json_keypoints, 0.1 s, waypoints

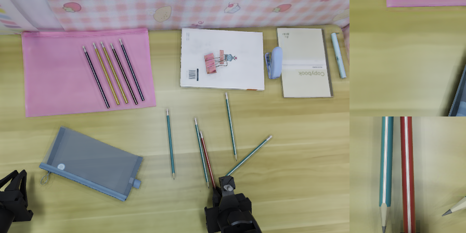R 312 -185 13, 50 7 -87, 13 -99 0, 6. L 386 267 68, 76 -1 -65, -2 -100 0, 14. Camera 403 -47 624, 17 -7 -98, -6 -100 6
{"right": {"points": [252.1, -193.5, 117.3, 309.9, -172.5, 13.4, 313.4, -198.2, 13.4]}, "left": {"points": [294.9, 268.7, 146.7, 385.3, 250.0, 68.2, 386.0, 284.5, 68.3]}}

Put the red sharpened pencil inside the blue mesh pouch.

{"right": {"points": [251.4, -195.0, 127.2, 309.6, -176.6, 23.4, 312.4, -196.4, 23.4]}, "left": {"points": [294.6, 268.7, 146.2, 385.2, 250.1, 67.9, 386.0, 284.3, 68.2]}}
